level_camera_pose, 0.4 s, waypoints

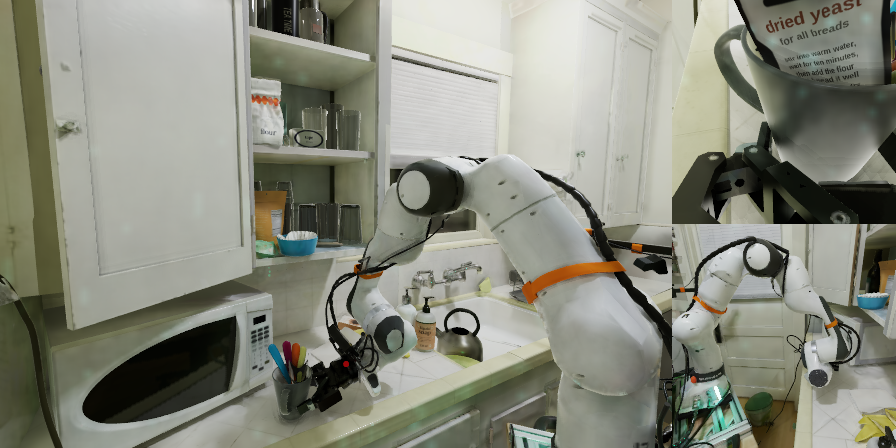R -99 508 751, -88 37 -31, -33 1 94, 77. Camera 541, 0 10 100, 100 0 0
R475627438412537469467501594077

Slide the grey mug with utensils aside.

R472625430415538463461500592038
